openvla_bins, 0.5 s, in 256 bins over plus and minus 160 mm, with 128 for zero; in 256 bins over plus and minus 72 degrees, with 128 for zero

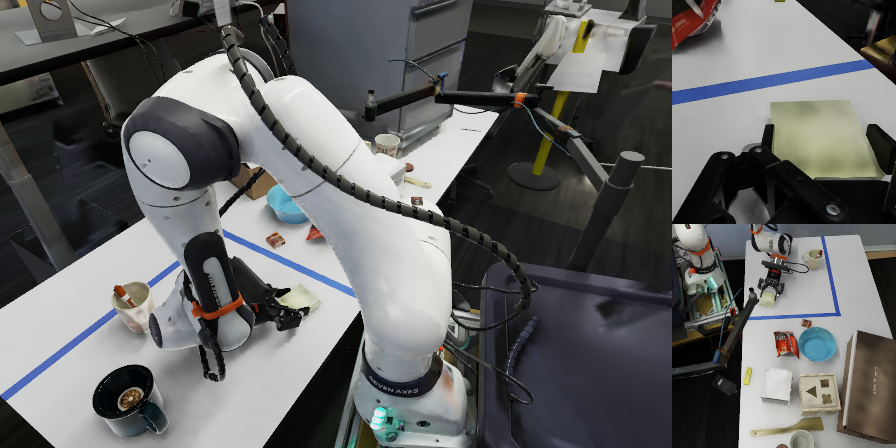R -94 189 1002, 70 -3 71, 64 46 -62, 77. Camera 797, 0 -78 -63

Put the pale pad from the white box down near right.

128 128 128 128 128 128 255
